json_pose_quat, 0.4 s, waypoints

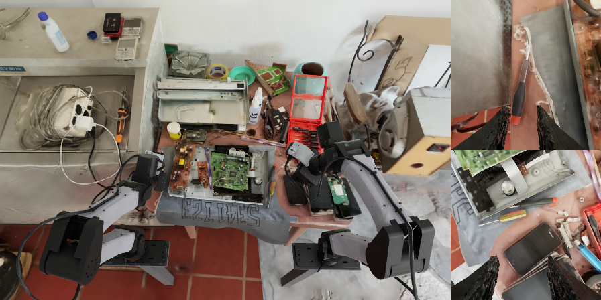R 231 -214 153, 22 35 -91, 85 -52 0, 49. L 270 286 45, 63 9 -77, -10 -98 -19, 30. Camera -192 24 964, 53 0 -85, 2 -100 1
{"right": {"position": [0.231, -0.214, 0.153], "rotation": [0.104, -0.853, -0.477, -0.185], "gripper": 0.049}, "left": {"position": [0.270, 0.286, 0.045], "rotation": [0.073, -0.937, 0.076, -0.333], "gripper": 0.030}}

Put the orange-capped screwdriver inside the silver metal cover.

{"right": {"position": [0.231, -0.214, 0.152], "rotation": [0.104, -0.852, -0.478, -0.185]}, "left": {"position": [0.278, 0.292, 0.053], "rotation": [0.087, -0.929, 0.062, -0.353], "gripper": 0.029}}
